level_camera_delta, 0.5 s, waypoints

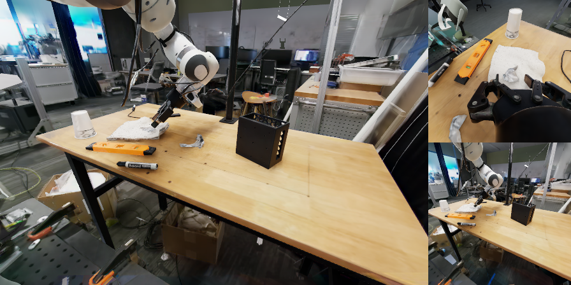R -239 272 718, -70 69 -19, -24 2 97, 73. Camera 322, 1 44 90, 100 -3 0

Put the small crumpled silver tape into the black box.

R487528499501499500500
